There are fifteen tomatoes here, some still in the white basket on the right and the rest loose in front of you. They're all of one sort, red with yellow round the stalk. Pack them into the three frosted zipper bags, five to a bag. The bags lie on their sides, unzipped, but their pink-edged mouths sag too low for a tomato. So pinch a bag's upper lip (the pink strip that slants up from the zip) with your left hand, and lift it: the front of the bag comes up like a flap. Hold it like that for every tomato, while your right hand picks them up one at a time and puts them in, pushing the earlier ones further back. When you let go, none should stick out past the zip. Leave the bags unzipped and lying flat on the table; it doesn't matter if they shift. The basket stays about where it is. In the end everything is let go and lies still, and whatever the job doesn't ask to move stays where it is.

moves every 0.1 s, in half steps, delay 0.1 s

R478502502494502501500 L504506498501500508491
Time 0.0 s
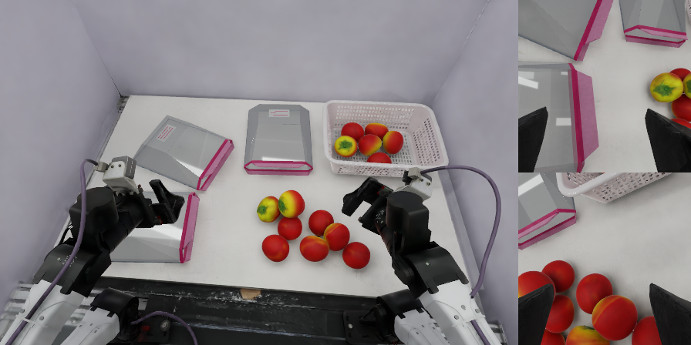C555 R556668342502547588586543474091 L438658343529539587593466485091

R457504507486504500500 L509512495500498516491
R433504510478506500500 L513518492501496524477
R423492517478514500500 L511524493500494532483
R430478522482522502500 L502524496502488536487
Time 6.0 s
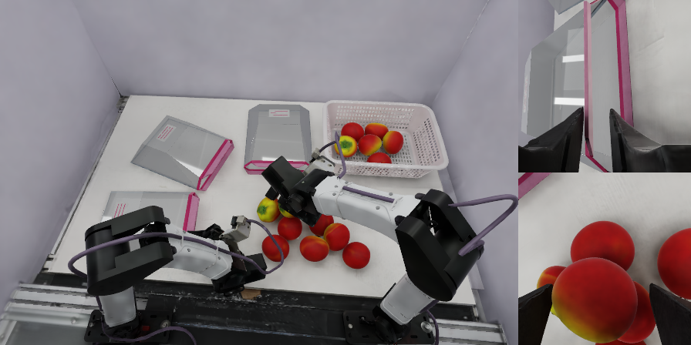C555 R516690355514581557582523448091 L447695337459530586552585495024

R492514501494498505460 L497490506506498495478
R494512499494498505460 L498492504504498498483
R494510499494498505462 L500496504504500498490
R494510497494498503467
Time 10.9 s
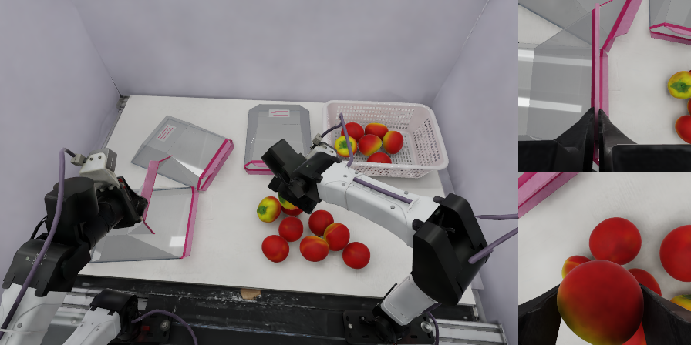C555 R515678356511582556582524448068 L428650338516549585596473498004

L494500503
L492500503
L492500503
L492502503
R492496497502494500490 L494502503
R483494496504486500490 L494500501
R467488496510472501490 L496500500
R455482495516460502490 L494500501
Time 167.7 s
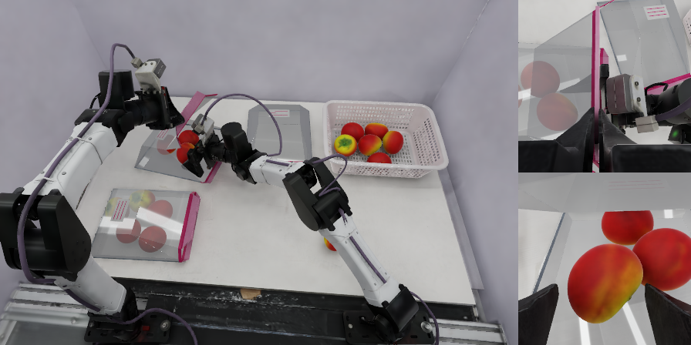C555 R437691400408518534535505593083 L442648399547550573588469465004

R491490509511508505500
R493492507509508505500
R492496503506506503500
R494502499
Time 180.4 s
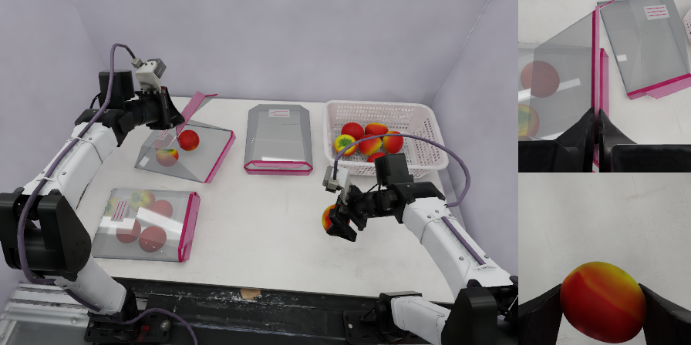C555 R536679337430567525536503593068 L443648399547550573588469465004

R437492584509506507490
R436488592511508507490
R438486596513510505490
R437486598513510505490
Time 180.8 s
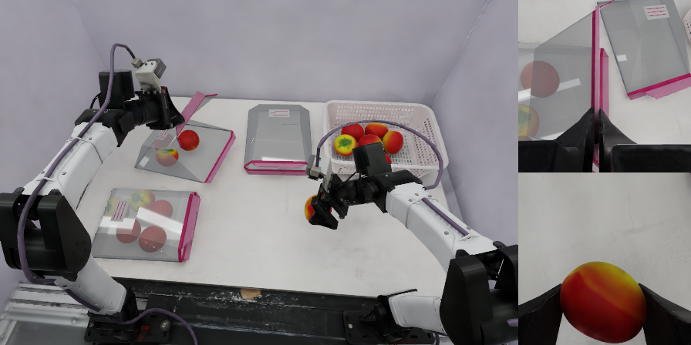C555 R525679345427564523534505594068 L443648399547550573588469465004

R457490579512510503490
R456490577512510503490
R455490580512510503490
R440486589512508503490
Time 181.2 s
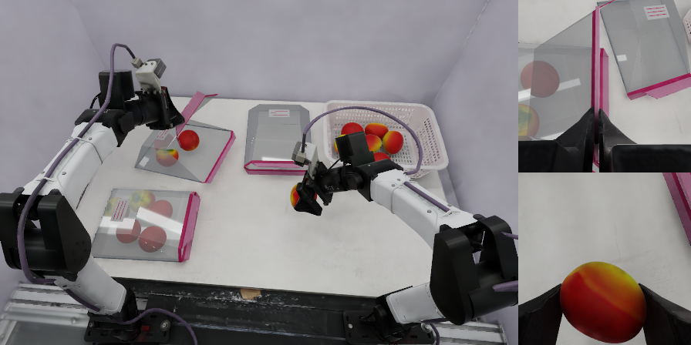C555 R517677354425561524535506594068 L443648399547550573588469465004

R452490578512508503490
R454490576512510503490
R452488578512510503490
R440484589513510505490
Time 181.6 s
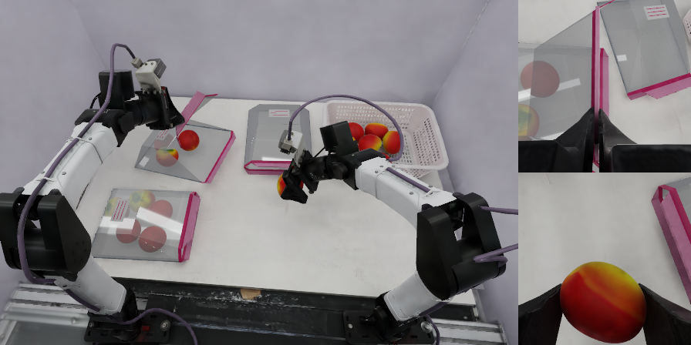C555 R509676361423559525535506594068 L443648399547550573588469465004

R452488576512508503490
R452494574512510503490
R450496576512510503490
R437494588515508504490
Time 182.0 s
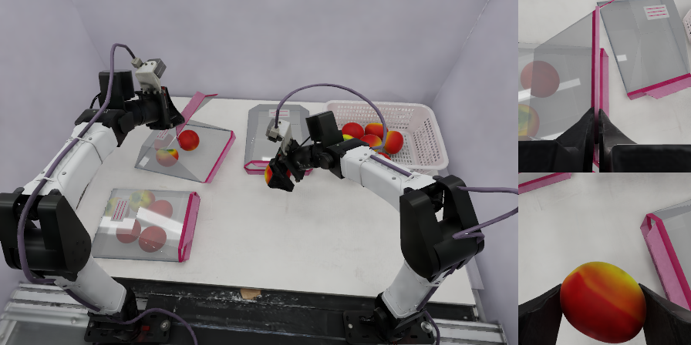C555 R501674369422556526535506593068 L443648399547550573588469465004

R450496574513508505490
R452502574513510505490
R450504576513510505490
R436506590515510506490
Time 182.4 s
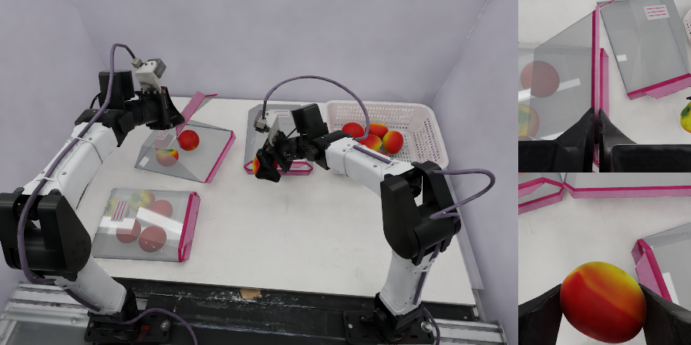C555 R492674378420554527535506593068 L443648399547550573588469465004

R448508574515508504490
R450516572513510505490
R450518574513510505490
R437518588515510506490
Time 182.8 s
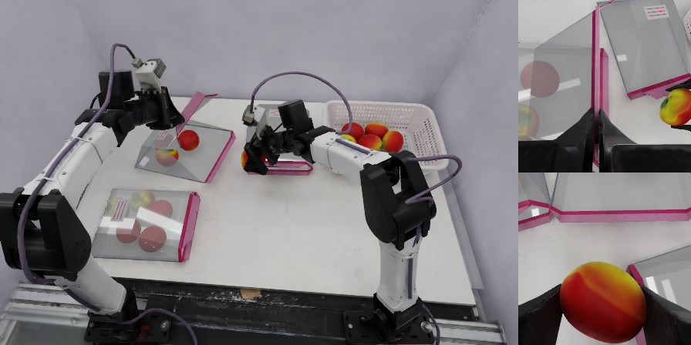C555 R484677386419551527535506593068 L443648399547550573588469465004

R452516572515508504490
R449520566515510506490
R445518565515510510490
R438514571517510512490
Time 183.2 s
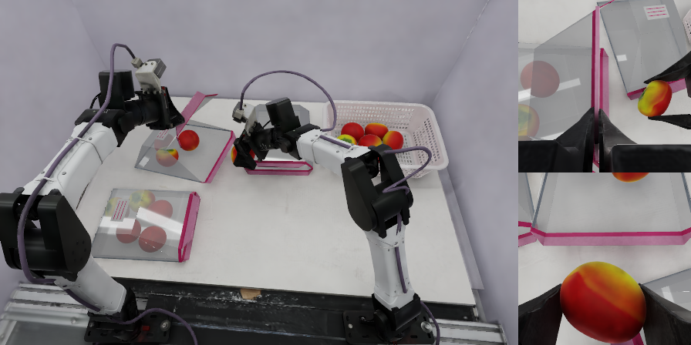C555 R476681393417549528535506593068 L443648399547550573588469465004

R428518571518510516490
R423518567518510520490
R440506557518510518490
R436502558520510520490
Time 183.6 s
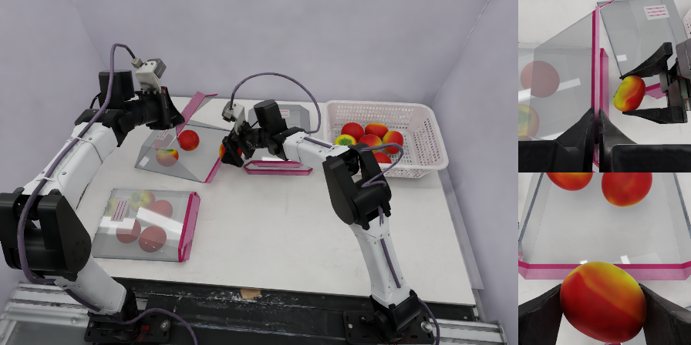C555 R466686399414543529535506593068 L443648399547550573588469465004

R434496558523510522490
R421492565525512525490
R416504560523510526490
R439506545516510520490
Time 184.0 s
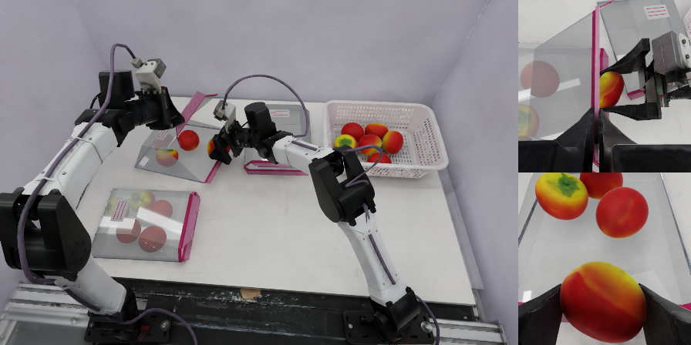C555 R456687405411533531535505594068 L443648399547550573588469465004

R447500544516512520490
R457500543514512519490
R455500545514514519490
R466500538514512515490
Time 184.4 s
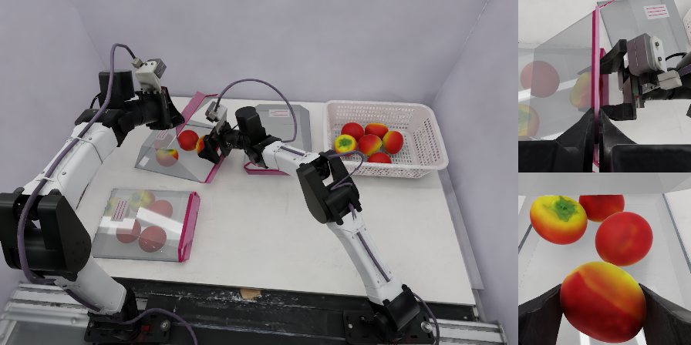C555 R448689408409524532534504594068 L443648399547550573588469465004

R471498531514512513490
R475498529511512511490
R476498533511512511490
R479498531511512509490
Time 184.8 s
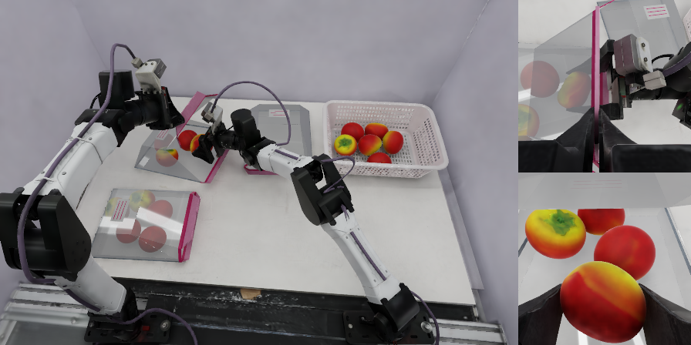C555 R443689410407520532534504594068 L443648399547550573588469465004

R481498528511512507490
R483498526511512505490
R489498525509512505490
R494502521508512503490
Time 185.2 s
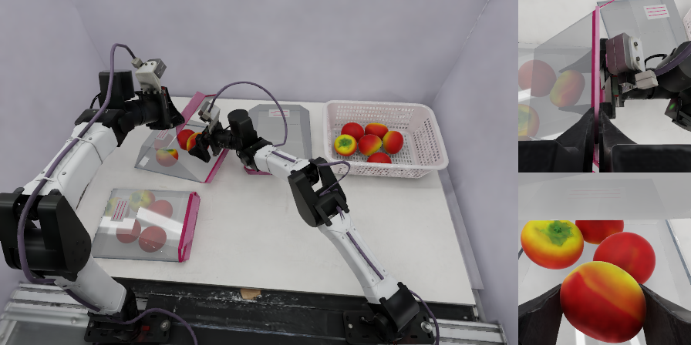C555 R440689411407517533534503594068 L443648399547550573588469465004

R504506518506512501520
R510506515506512501520
R510506515506512501519
R510506515506512501500
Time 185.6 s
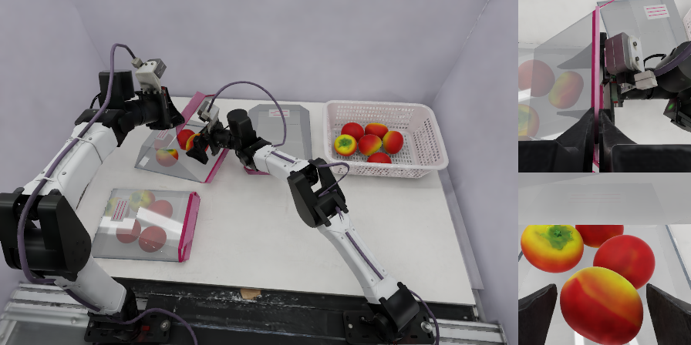C555 R440689411407516533534503594086 L443648399547550573588469465004

R508496517506512503500
R508490519508512503500
R506490517506510503500
R506486513506508503500
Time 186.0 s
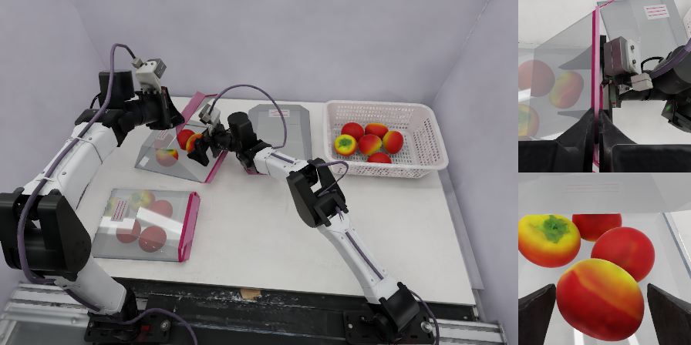C555 R441691412408517535536503593087 L443648399547550573588469465004

R503482510504506504500
R503488506
R500488502
R500486500
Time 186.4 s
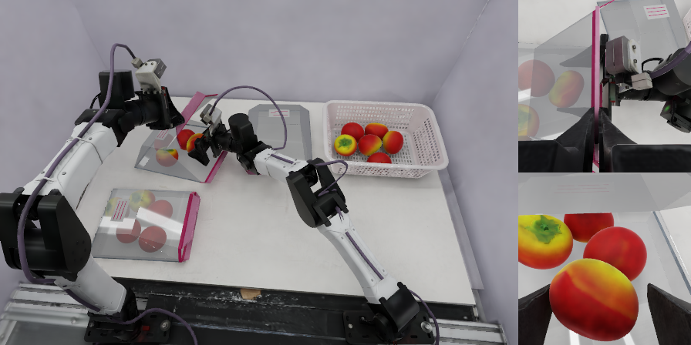C555 R441691413409515538539502592087 L443648399547550573588469465004

R500486500
R500486498
R500488498
R500490498
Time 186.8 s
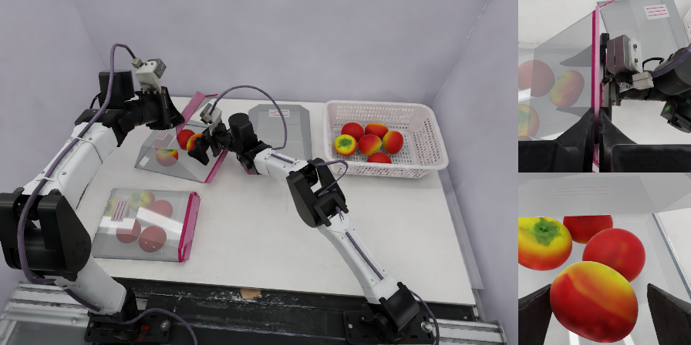C555 R441691413409515539539502592087 L443648399547550573588469465004

R498496498
hold
R500506498
R500508498
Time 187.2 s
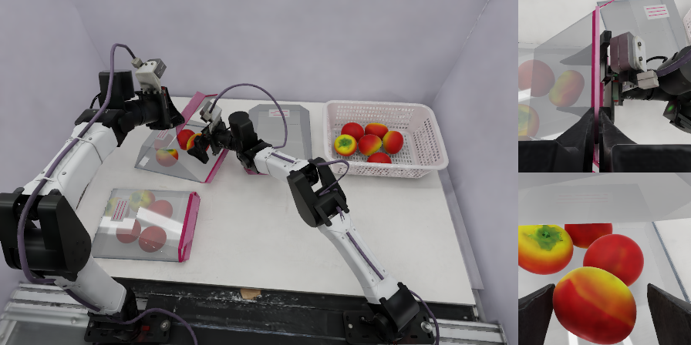C555 R441689413409514539539501592087 L443648399547550573588469465004

R500506498
R500506500
R500506500
R500506500
R500506500
R500506500
R519496492497500492500
R540486483494500485500
R564474475491500475500
R575446471493498473500
R586434476495498470500
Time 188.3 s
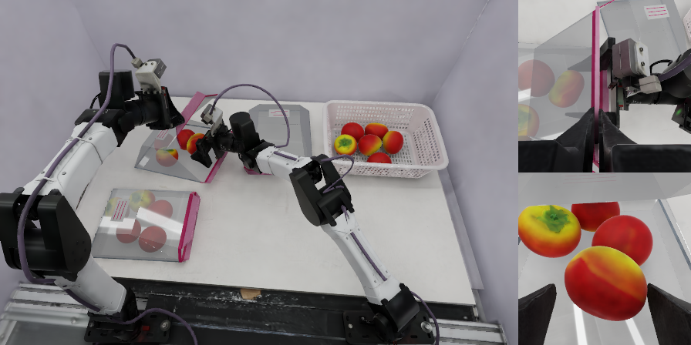C555 R444691410410522537539504592087 L443648399547550573588469465004

R571456486495498476500
R574482481491500475500
R577508473485500472500
R588518462480500466500
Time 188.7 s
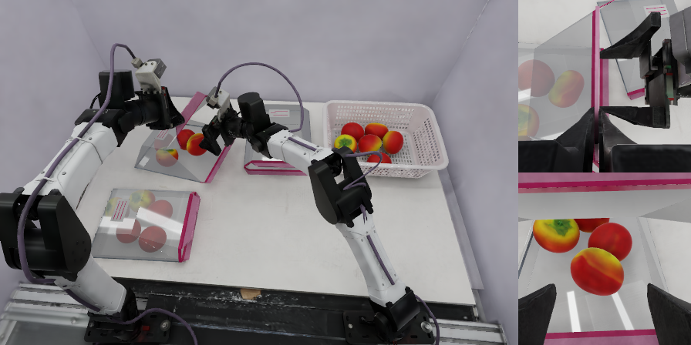C555 R453675408412528539540500592087 L443648399547550573588469465004

R575508471485500472500
R584490478487504475500
R591488482485510478500
R602496478481514474500
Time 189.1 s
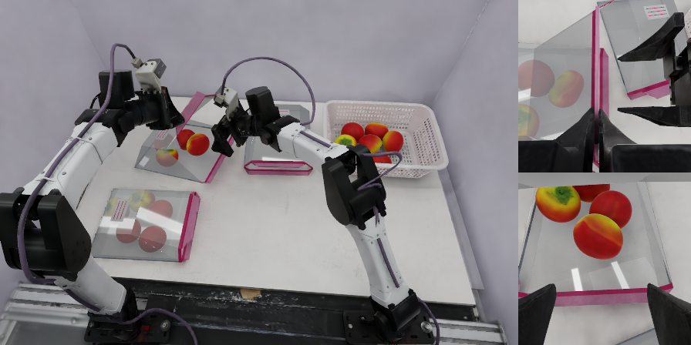C555 R463675404416541537541502591087 L443648399547550573588469465004

R587504482483512478500
R589504486484516480500
R593510485482518480500
R605514484478522480500
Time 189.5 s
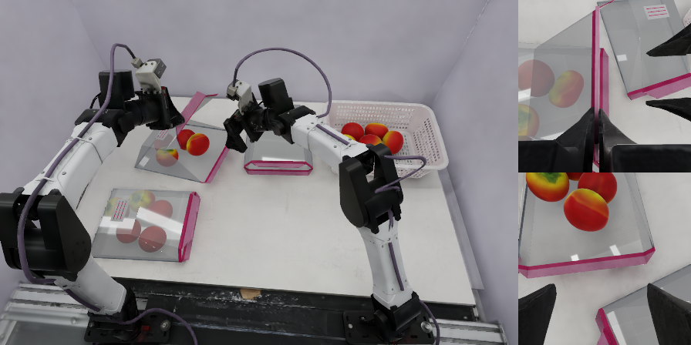C555 R475670402422549539547504588087 L443648399547550573588469465004

R587510490482520484500
R589506490480522486500
R591504486480524486500
R600506481476526485500
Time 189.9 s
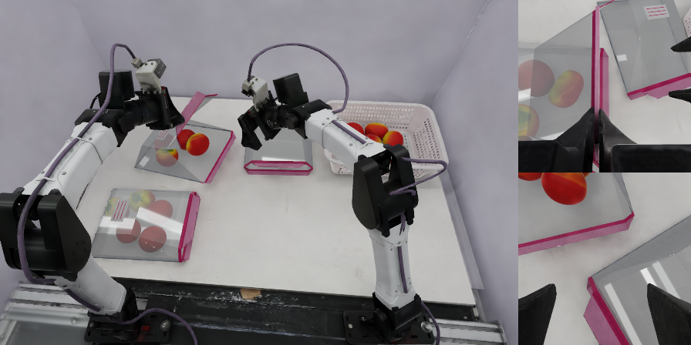C555 R488669402431557544557507582087 L443648399547550573588469465004

R587508484478522486500
R589504486478524486500
R591506484476524487500
R598504481474526487500
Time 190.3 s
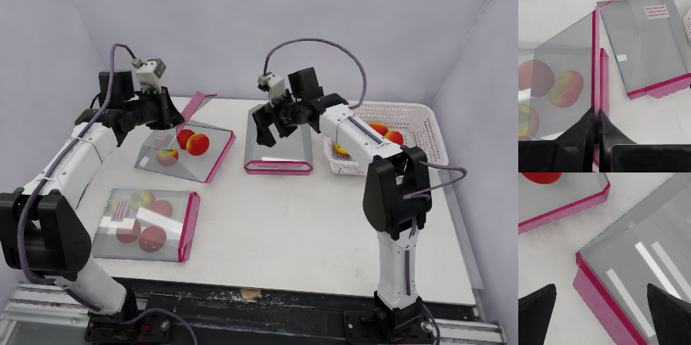C555 R500667401439564546566509574087 L443648399547550573588469465004

R585500486479522488500
R587492486481524488500
R587486486481524488500
R595480485481526488500
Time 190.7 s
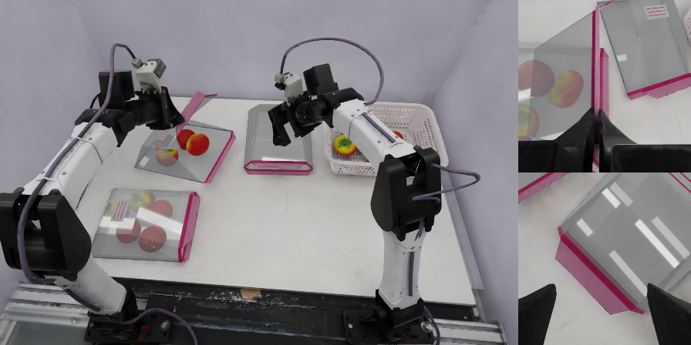C555 R512668399448572546575512565087 L443648399547550573588469465004

R581478491485522492500
R585480488485524490500
R585484484483524490500
R595486483479528488500
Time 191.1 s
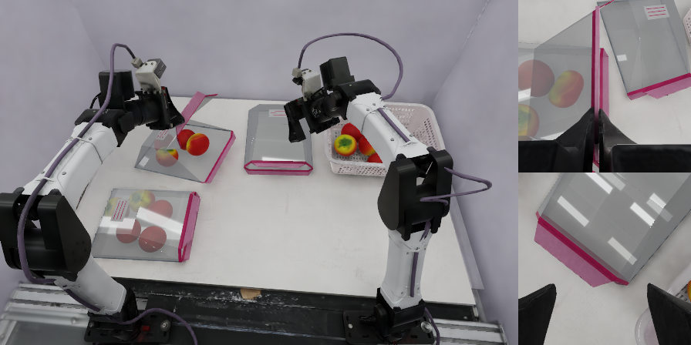C555 R523666399456576547581513557087 L443648399547550573588469465004

R581488487483522490500
R585496486483524490500
R585510482479524488500
R594516479476526487500
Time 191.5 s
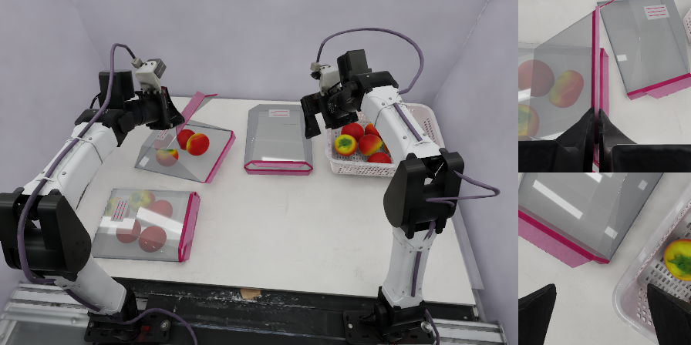C555 R536663398465582546589512545087 L443648399547550573588469465004

R581512485481522490500
R583524487479522488500
R583536485477522489500
R591542486475526489500
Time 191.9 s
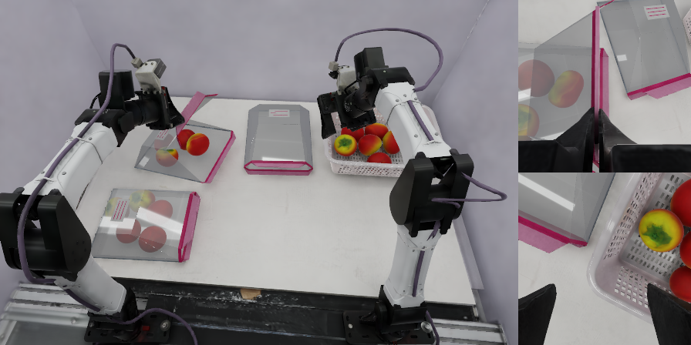C555 R548663396474586545593510534087 L443648399547550573588469465004

R577546489477522491500
R579558489473522491500
R579566487473522489500
R587570486471524489500
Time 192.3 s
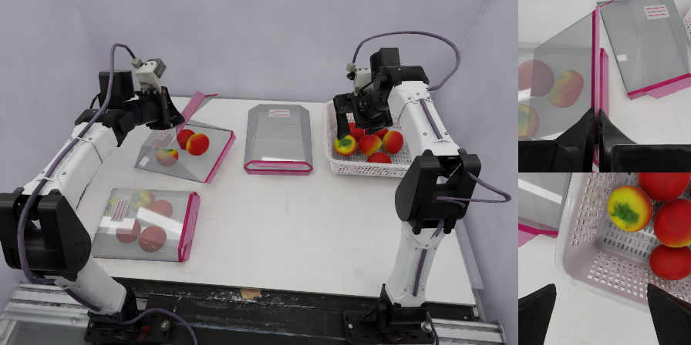C555 R559665395483589542597508523087 L443648399547550573588469465004

R575562487475522491500
R575564485475522491500
R567562486477520493500
R565562487477518493500
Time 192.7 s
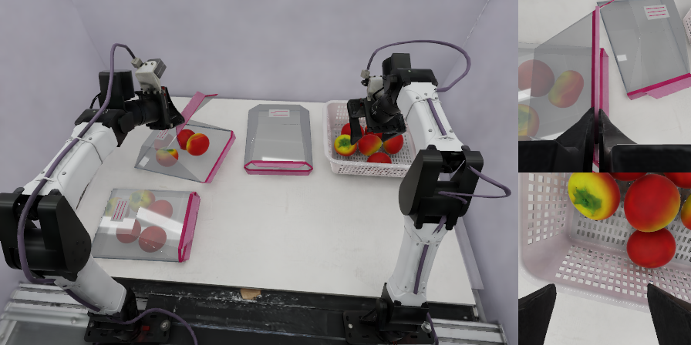C555 R570671394490592537599505512087 L443648399547550573588469465004

R563562487477518493500
R553560486477514495500
R541554487479512494500
R535546488481510496500
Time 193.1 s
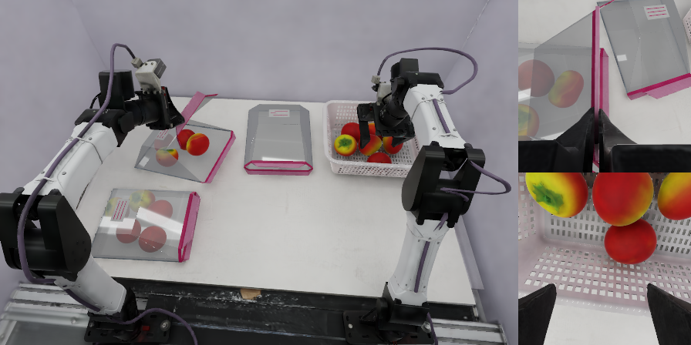C555 R578676394496594533600503504087 L443648399547550573588469465004

R531540488484510498500
R529538489486508498500
R529538489486508498500
R529540489484508498500
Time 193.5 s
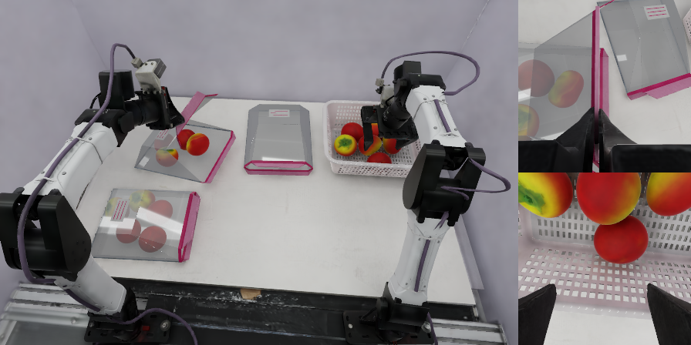C555 R581677393498595531600502501087 L443648399547550573588469465004

R527542489484508498500
R523542489484506498500
R519536490486506500500
R513530490488504499500
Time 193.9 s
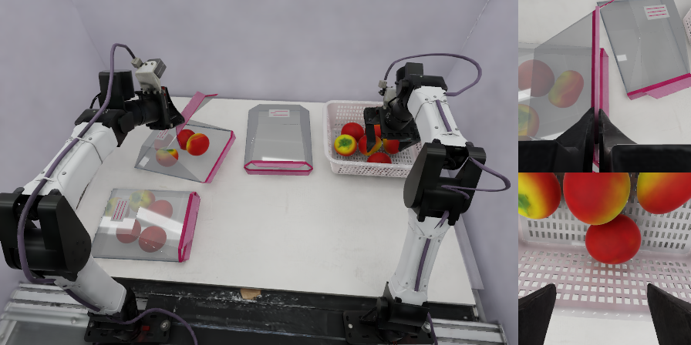C555 R583679393500595530600501499087 L443648399547550573588469465004

R513530490488504499500
R511530491488504499500
R511530491488504499500
R511528491488502499500
R507518491490502501500
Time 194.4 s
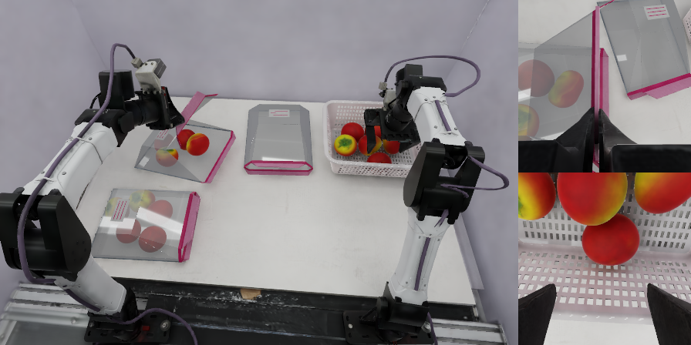C555 R584681393500596528600500498087 L443648399547550573588469465004

R503506494
R500496498
R498494500
R498496500
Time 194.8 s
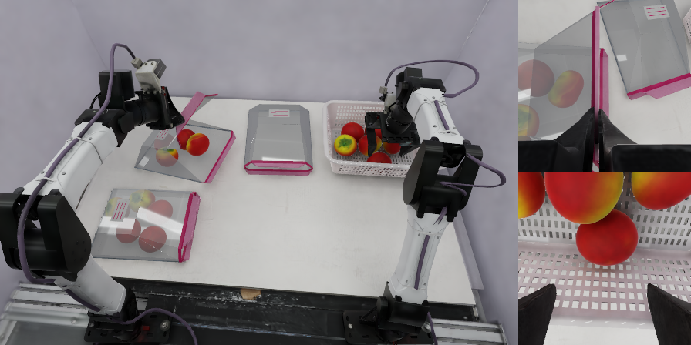C555 R585683392500597524600500497087 L443648399547550573588469465004

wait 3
R502498500508500503500
R504498502513500505500
R510500501525502511500
R515490504538504516500
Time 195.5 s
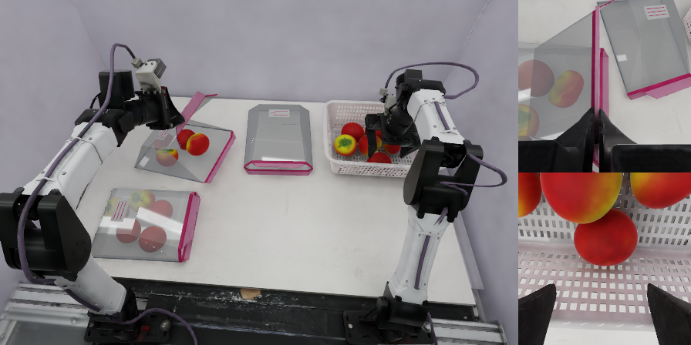C555 R586685391500597523600501496087 L443648399547550573588469465004

R511506523540502514500
R503522546537500510500
R494524553531496505500
R487544548521494506500
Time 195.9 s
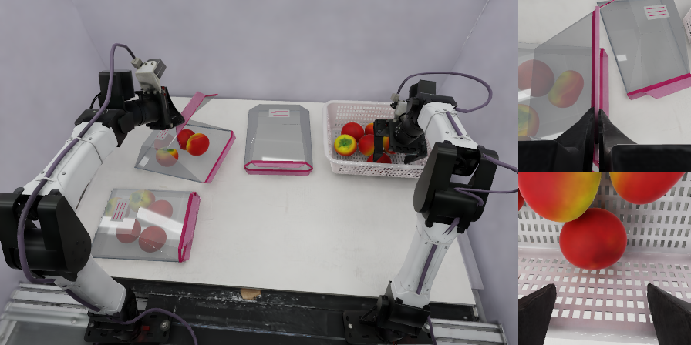C555 R589688389497595532600506492087 L443648399547550573588469465004

R487560542513496505500
R486564538511496505500
R483572528505496506500
R482562520503496506500
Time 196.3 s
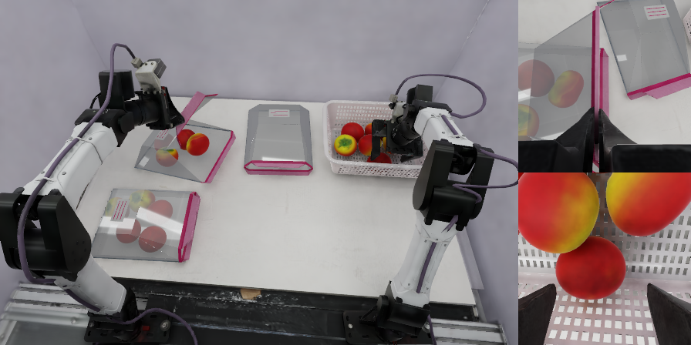C555 R590694395496592539600507493087 L443648399547550573588469465004

R482548520504496504500
R485546514
R487544510
R489542505500496500495
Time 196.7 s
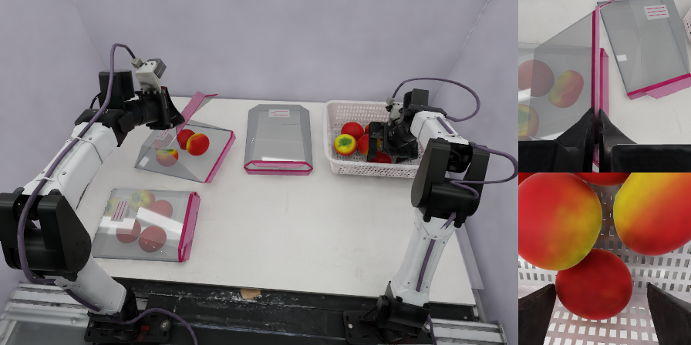C555 R589698398494591541599509494087 L443648399547550573588469465004

R488534503500496500495
R488522503502496500460
R488518501502496500460
R488518499500496500463
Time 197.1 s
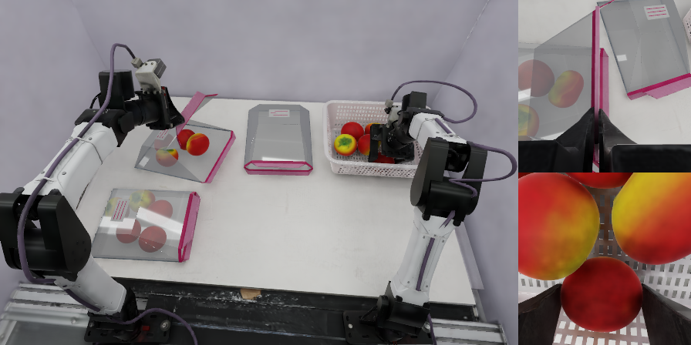C555 R589700398494591540599509494072 L443648399547550573588469465004

R488516499500496500465
R488490499500496500465
R488466499500496500466
R486418500
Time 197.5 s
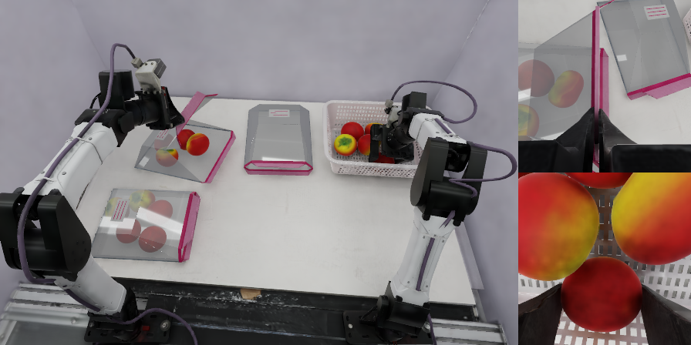C555 R589700398494591540599509494071 L443648399547550573588469465004

R488374501504494502490
R486340504510486503490
R485328496515476504490
R484344486515472506490
